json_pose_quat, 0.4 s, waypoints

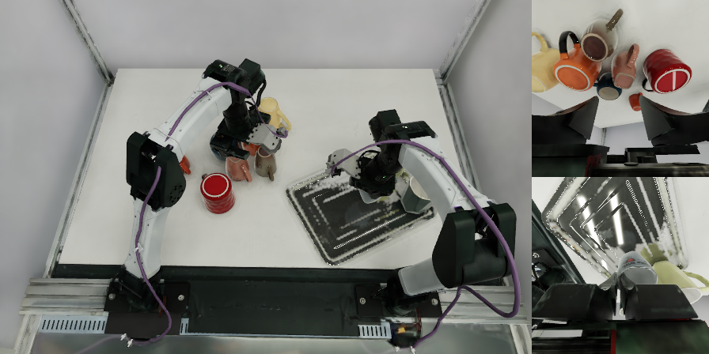R 241 -249 110, 4 24 -97, 99 -16 0, 7. L 377 104 134, -3 -11 -99, -91 42 -2, 84. Camera -182 -6 940, 49 3 -87, 2 -100 -2
{"right": {"position": [0.241, -0.249, 0.110], "rotation": [0.080, -0.756, -0.643, -0.093], "gripper": 0.007}, "left": {"position": [0.377, 0.104, 0.134], "rotation": [0.041, 0.536, -0.843, 0.037], "gripper": 0.084}}

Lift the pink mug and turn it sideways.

{"right": {"position": [0.238, -0.254, 0.109], "rotation": [0.076, -0.754, -0.647, -0.080], "gripper": 0.000}, "left": {"position": [0.373, 0.107, 0.127], "rotation": [0.045, 0.537, -0.842, 0.020], "gripper": 0.083}}
